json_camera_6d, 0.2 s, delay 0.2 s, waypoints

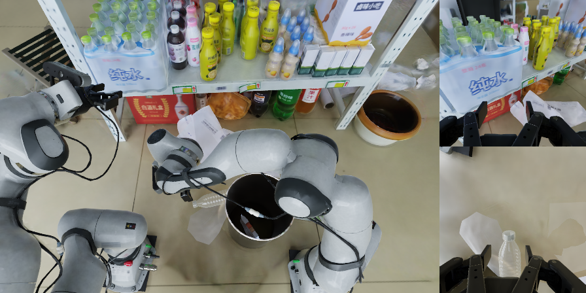R -126 195 1089, 21 65 73, -20 -70 68, 58. L -331 -170 802, 39 -39 84, 89 39 -23, 66. Camera 1138, 2 -52 -85
{"right": {"position": [-0.126, 0.195, 1.089], "rotation": [-0.957, 0.288, 0.016, -0.200, -0.702, 0.684], "gripper": 0.058}, "left": {"position": [-0.331, -0.170, 0.802], "rotation": [0.239, -0.833, -0.498, 0.890, 0.393, -0.230], "gripper": 0.066}}

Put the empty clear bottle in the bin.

{"right": {"position": [-0.109, 0.245, 1.142], "rotation": [-0.963, 0.268, 0.019, -0.184, -0.709, 0.681], "gripper": 0.058}, "left": {"position": [-0.332, -0.171, 0.802], "rotation": [0.238, -0.832, -0.501, 0.893, 0.391, -0.225], "gripper": 0.066}}
